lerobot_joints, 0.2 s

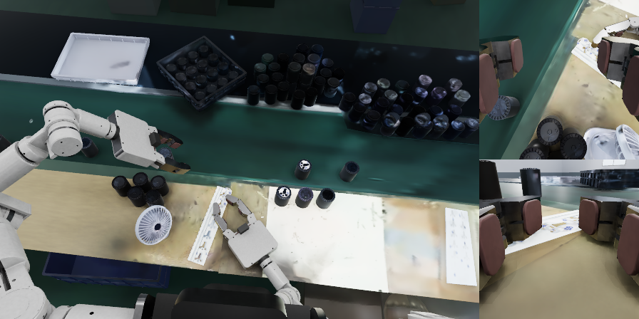R joints 100 -85 -145 -76 -113 15 127, 508 92 19, 77 63 -5, 63 -77 -4, 41. L joints -152 -46 144 -110 -81 76 10, 572 234 262, 24 -52 -82, -92 -38 -3, 96. Camera 19 -8 1278, 48 3 -88, 8 -100 1
{"right_j1.pos": 100.2, "right_j2.pos": -84.6, "right_j3.pos": -144.9, "right_j4.pos": -76.1, "right_j5.pos": -113.0, "right_j6.pos": 15.3, "right_j7.pos": 126.8, "right_grip.pos": 40, "left_j1.pos": -152.2, "left_j2.pos": -45.6, "left_j3.pos": 144.1, "left_j4.pos": -110.0, "left_j5.pos": -81.5, "left_j6.pos": 76.1, "left_j7.pos": 9.7, "left_grip.pos": 94}

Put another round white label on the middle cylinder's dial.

{"right_j1.pos": 100.2, "right_j2.pos": -84.6, "right_j3.pos": -144.9, "right_j4.pos": -76.1, "right_j5.pos": -113.1, "right_j6.pos": 15.3, "right_j7.pos": 126.8, "right_grip.pos": 40, "left_j1.pos": -152.4, "left_j2.pos": -45.9, "left_j3.pos": 144.0, "left_j4.pos": -109.6, "left_j5.pos": -81.9, "left_j6.pos": 76.4, "left_j7.pos": 9.9, "left_grip.pos": 94}
